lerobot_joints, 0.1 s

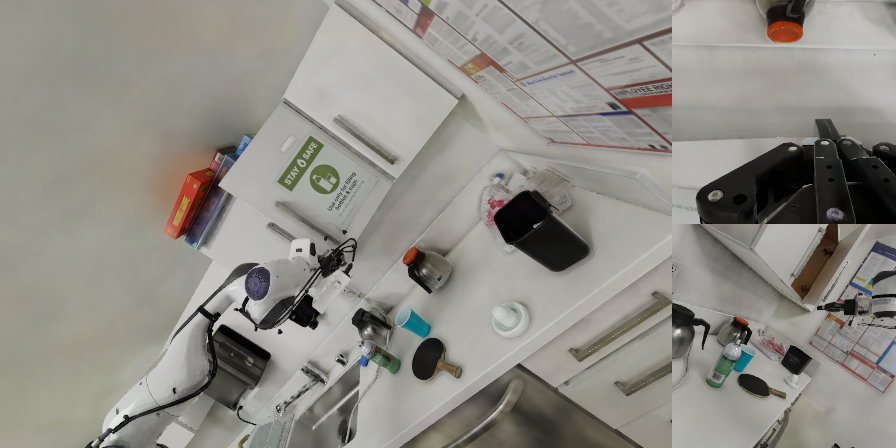R joints -51 -31 40 -132 83 134 -85, 600 30 474, 77 38 -52, -45 89 -2, 0. Camera 106 -659 637, 66 74 -9, 38 -43 -82
{"j1.pos": -51.3, "j2.pos": -30.7, "j3.pos": 40.2, "j4.pos": -131.7, "j5.pos": 82.6, "j6.pos": 134.3, "j7.pos": -85.4, "grip.pos": 0}

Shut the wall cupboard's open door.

{"j1.pos": -52.7, "j2.pos": -24.8, "j3.pos": 47.8, "j4.pos": -124.4, "j5.pos": 81.6, "j6.pos": 141.1, "j7.pos": -80.2, "grip.pos": 0}
